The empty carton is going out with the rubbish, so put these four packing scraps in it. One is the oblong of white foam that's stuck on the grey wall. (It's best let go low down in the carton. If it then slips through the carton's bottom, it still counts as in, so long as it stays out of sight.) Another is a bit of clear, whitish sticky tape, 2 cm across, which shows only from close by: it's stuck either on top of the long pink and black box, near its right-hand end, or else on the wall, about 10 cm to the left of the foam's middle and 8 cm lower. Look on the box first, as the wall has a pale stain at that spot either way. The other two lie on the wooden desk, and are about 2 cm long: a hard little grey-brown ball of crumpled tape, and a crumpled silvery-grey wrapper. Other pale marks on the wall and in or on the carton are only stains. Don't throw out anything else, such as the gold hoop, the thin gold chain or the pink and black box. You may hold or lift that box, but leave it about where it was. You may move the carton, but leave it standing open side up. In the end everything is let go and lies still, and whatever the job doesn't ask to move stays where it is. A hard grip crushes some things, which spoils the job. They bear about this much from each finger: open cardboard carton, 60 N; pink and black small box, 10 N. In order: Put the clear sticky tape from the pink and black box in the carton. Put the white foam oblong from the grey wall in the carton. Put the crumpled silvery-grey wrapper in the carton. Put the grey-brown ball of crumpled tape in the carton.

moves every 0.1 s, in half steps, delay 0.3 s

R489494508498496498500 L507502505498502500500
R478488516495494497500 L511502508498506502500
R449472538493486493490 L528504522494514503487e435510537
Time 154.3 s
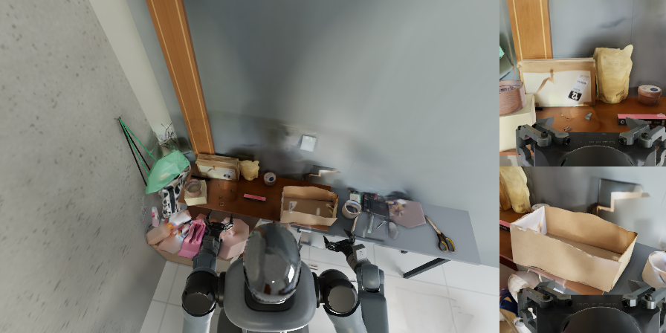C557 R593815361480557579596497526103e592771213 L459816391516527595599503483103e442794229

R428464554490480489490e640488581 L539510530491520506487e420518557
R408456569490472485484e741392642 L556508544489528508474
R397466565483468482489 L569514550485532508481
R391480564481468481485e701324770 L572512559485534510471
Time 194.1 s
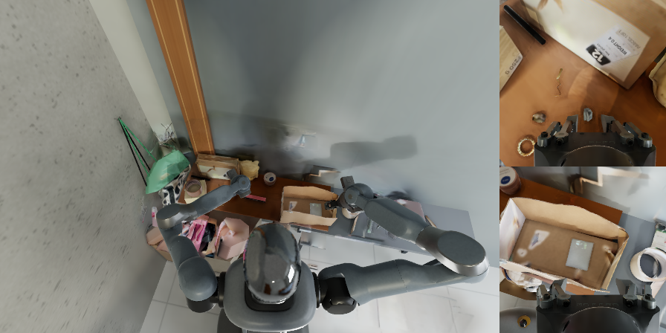C557 R594796384494595530599501516072e638684292 L467845433478590537587500550035e412761351

Re490486500 L489508496498498502494
Re491486506 L491506495498498500495
L491506495498500500495
L491508495498500500495
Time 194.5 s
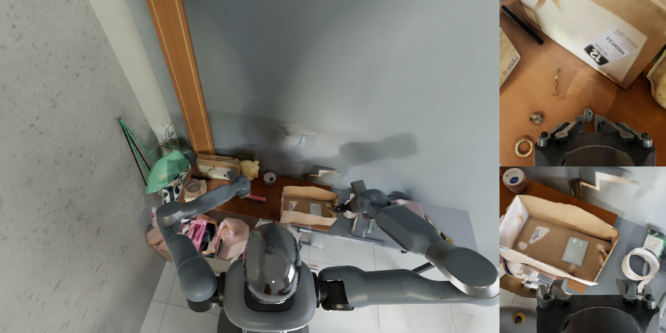C557 R598791379492594534598500521072e634677280 L468846434479590538587499549014e412758352

L493508495498498502505
L493506495
L493506495
L493506497
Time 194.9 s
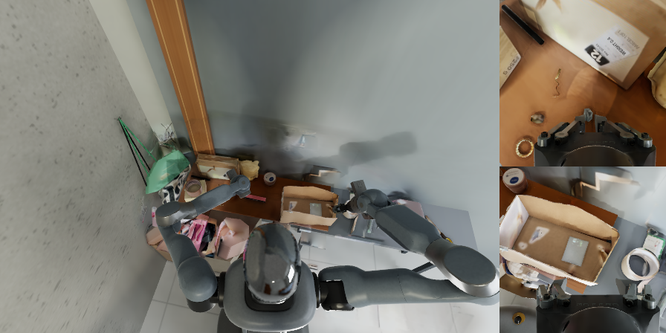C557 R599791379492594534598500521072e633676280 L467846434479590538587499550014e412758352

L493506497
L495492495
L497476494
L519454493502520500500
L541438490504540497500
L554432481506550497500e462448492
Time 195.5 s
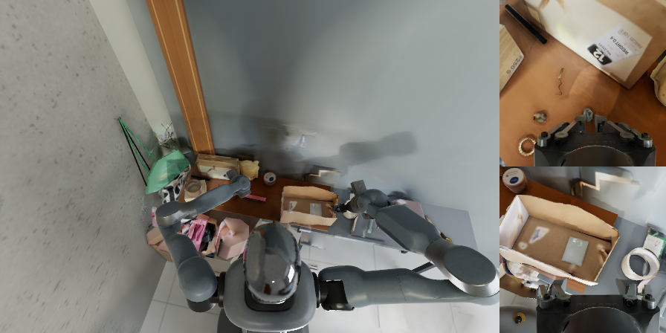C557 R599791379492594534598500521072e633676280 L467845433478591536586501550014e411757352

L561432478506554497500e466448491
L565436478504554497500
L567440477506552497500
L569448477506554497500
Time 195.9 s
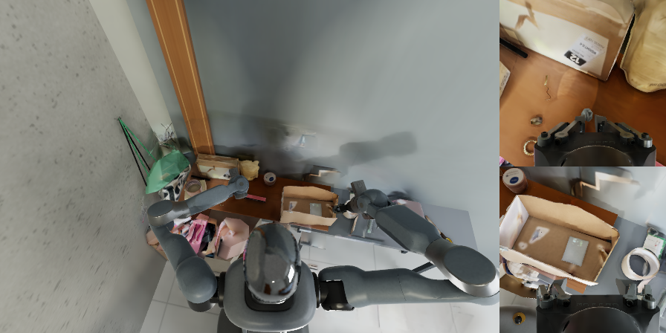C557 R599791379492594534598501521072e633676280 L474834430490590542597499524014e406750351

L569454475504554497500
L571458477504552497500
L574462478506552497500
L575470476506552497500e506458511
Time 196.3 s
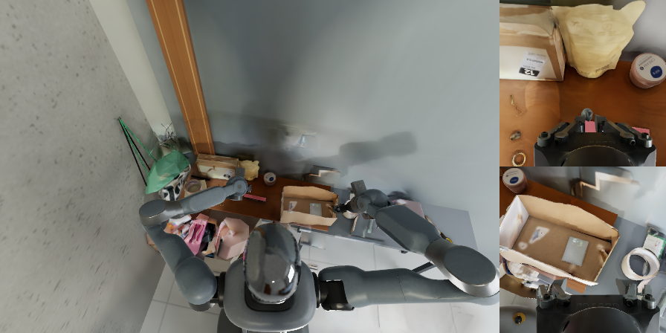C557 R599791379492594534598500521072e633676280 L488823425510589545599497484014e401743349

L577474476504552497500e516428522
L580478479504552499500
L578482484506552499500
L578490482506552499500e547432531
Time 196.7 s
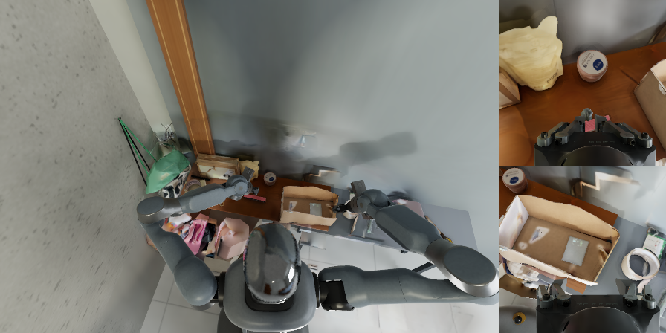C557 R599791379492594533598501521072e633676280 L505817419529587539585496447014e402737350

L578494482504550499500e554448532
L580494483504550499500
L581496485506550499500
L579502486506550497500
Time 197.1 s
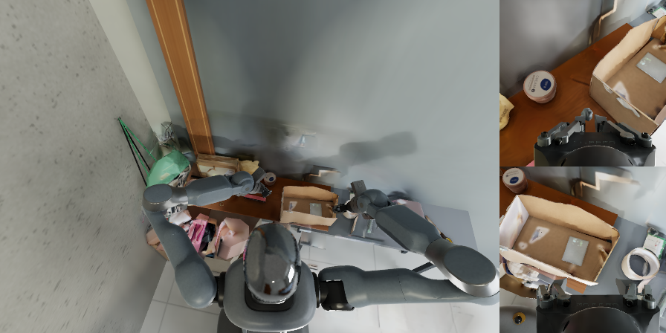C557 R599791379492594533598501521072e633676280 L523814413544586527557496418014e410723357

L577508488504550497500e586462531
L572520493504548499500e596468531
L569526499508546501500
L577554498504524499500
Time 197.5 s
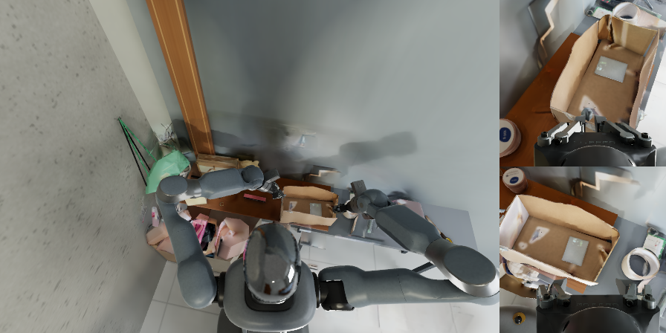C557 R599791379492594533598501521072e633676280 L540815407553584510521498402014e424719364

L588576496
L580592491
L569592499
L548578507e549578500
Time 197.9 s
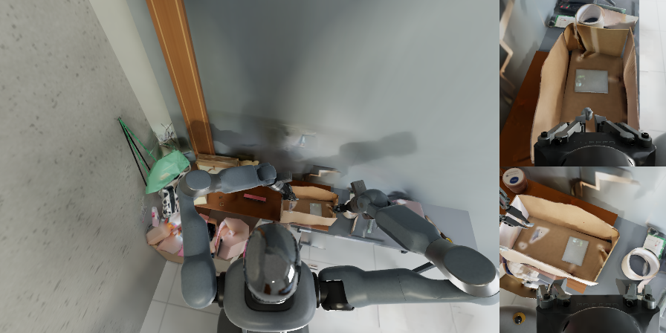C557 R599791379492594533598501521072e633676280 L557823405555584499496501400014e442720369

L537560506e536570496
L527536506
L521524503
L511510504500500500515
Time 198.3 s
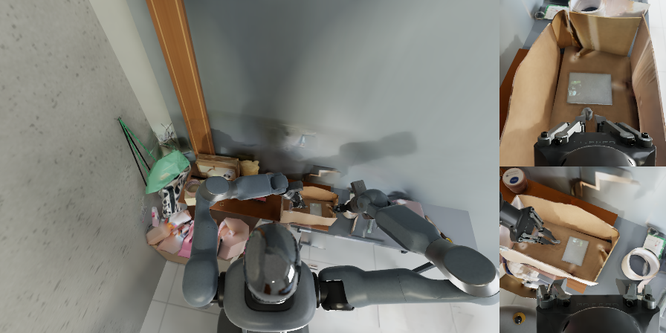C557 R599791379492594533598501521072e633676280 L570840404555584498496501400014e456734371

L502504502500500500515
L500500502500500500511
hold
hold
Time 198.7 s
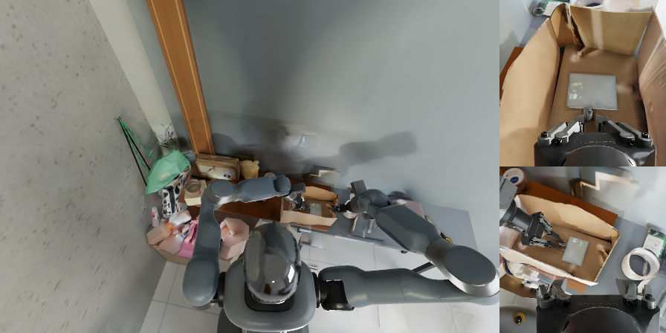C557 R599791379492594533598501521072e633676280 L573845404555584498496501400021e460739371

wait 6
L492486499
L484474501
L464440504
L450416502
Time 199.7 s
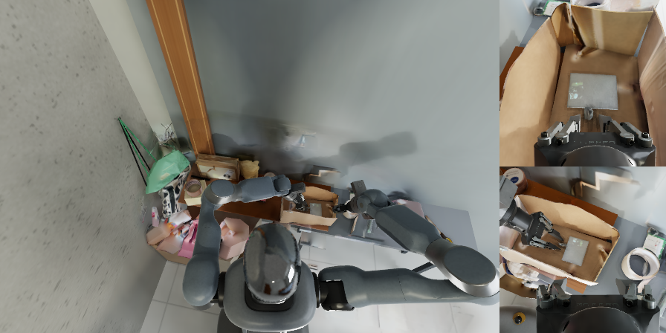C557 R599791379492594533598501521072e633676280 L573845404555584498496500400028e459738371

L436400504e416442495
L429396499e413440487
L415408501500498500500
L404422505500496502500
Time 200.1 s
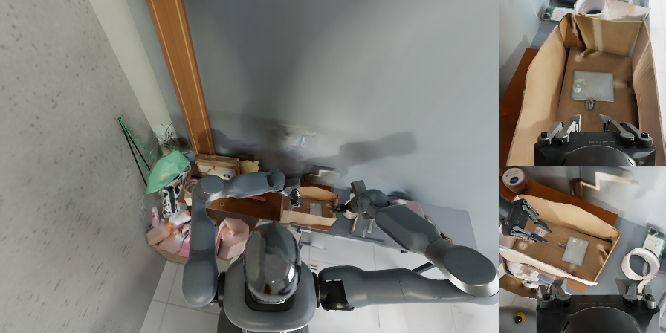C557 R599791379492594533598501521072e633676280 L564832405554584499497500400028e449730370

L390450509499492506500
L381466515500488510500
L377486515498486512500e434452464
L377496517498486511500e441456463
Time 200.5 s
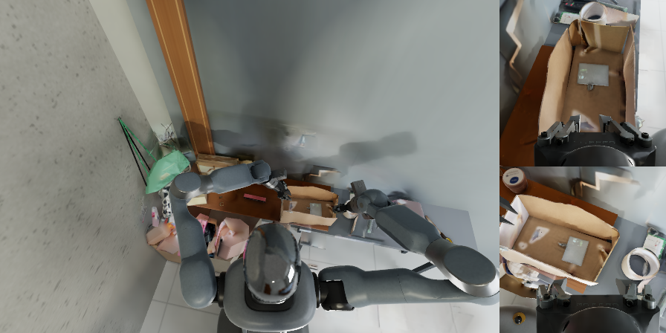C557 R599791379492594533598501521072e633676280 L545815407554584500500500400028e431719366

L375502518498486511500
L374502520500484510500
L376506520500486510500
L376510520498486511500
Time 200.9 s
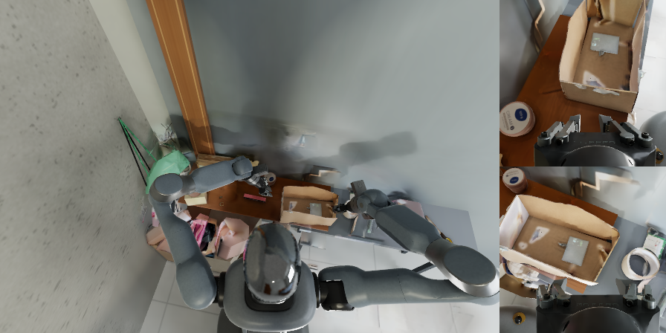C557 R599791379492594533598501521072e633676280 L519813411547588504510499400028e417711359

L376518522498484511500e464478467
L376524524498484511500e471482470
L378536521498484511500
L380546521500482510500
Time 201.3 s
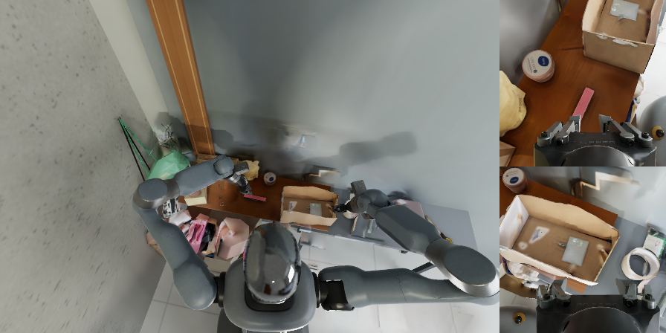C557 R599791379492594533598501521072e633676280 L493815415539592507520499402028e406708351

L387556516500484510500
L391564515498484511500
L413558512497486509500e498512500
L427550512499490506500e501508504
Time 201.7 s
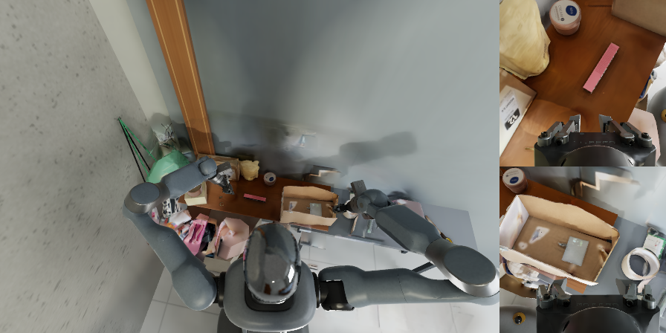C557 R599791379492594533598501521072e633676280 L468823419531594510531500405028e400708347

L455532507501494504500
L468522505501494504500
L486510504
L494504501
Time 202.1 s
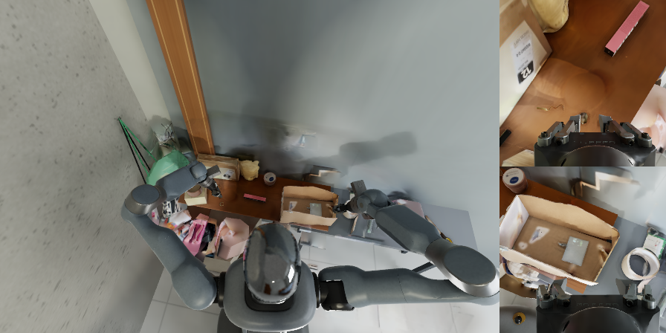C557 R599791379492594533598501521072e633676280 L452834421525596511539500408028e399711346

hold
hold
hold
L504518501
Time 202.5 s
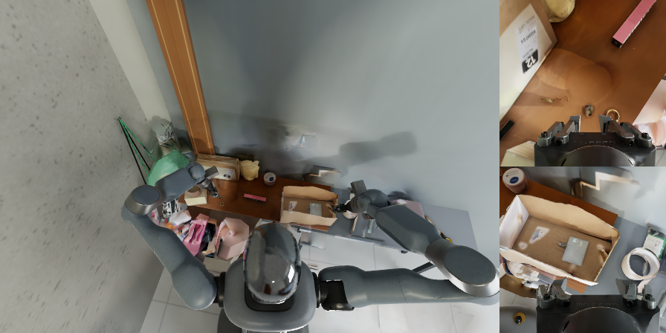C557 R599791379492594533598501521072e633676280 L449836422524596512540501409028e399712347

L509534503
L511538502498502500500
L509532505
L505520505
L501512504
L501506504e514492510
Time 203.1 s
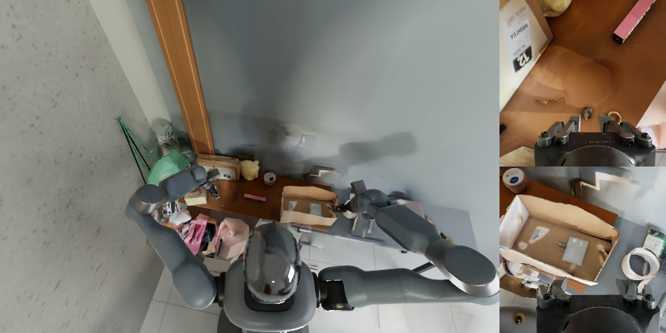C557 R599791379492594533598501521072e633676280 L451843422524597511540500408028e401715349

L503506504e514490510
L496504503
L496506503
L498504502500498500479
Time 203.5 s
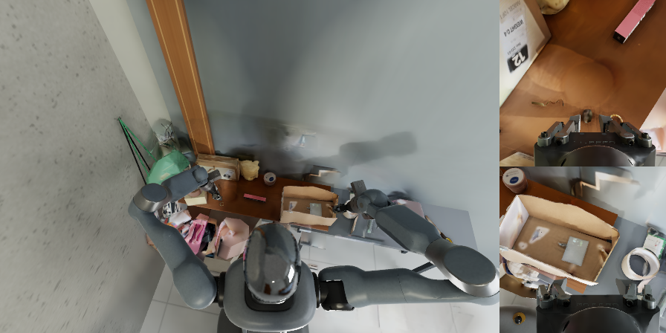C557 R599791379492594533598501521072e633676280 L451845422524596511540500408028e403715351

L498504500500498500479
L496504501500500500486
L498502500
L498502498
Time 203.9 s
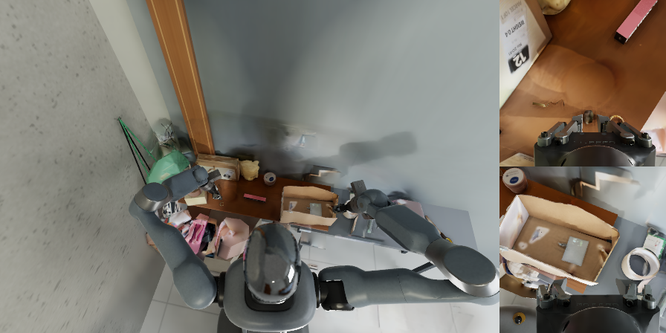C557 R599791379492594533598501521072e633676280 L451846422524596511540500409015e403715351

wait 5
L500488498500500500495
L502472498500500500495
L536444498500504498495
L566426498501510496506
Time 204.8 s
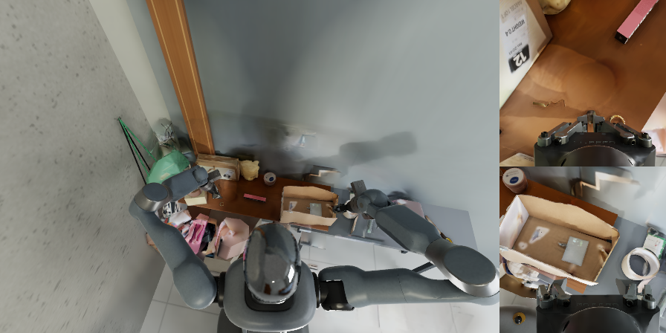C557 R599791379492594533598501521072e633676280 L451846422524596511540500409009e403715351

L598416493503514491500
L605414487503514491500
L617418486503516491500
L621424485503516491500e541454514
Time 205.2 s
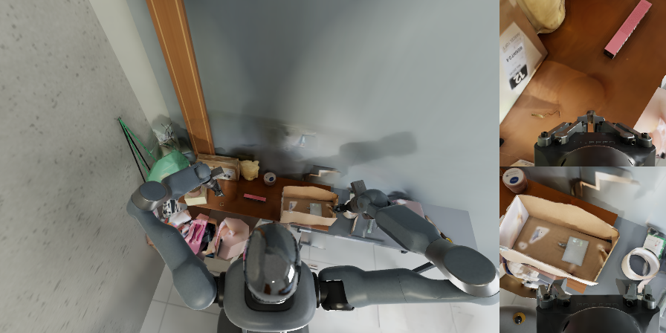C557 R599791379492594533598501521072e633676280 L458836421525596510537500407009e404709350

L626440480501516492500e548460519
L624450480503516493500
L626462478503514493500
L630468477501514492500
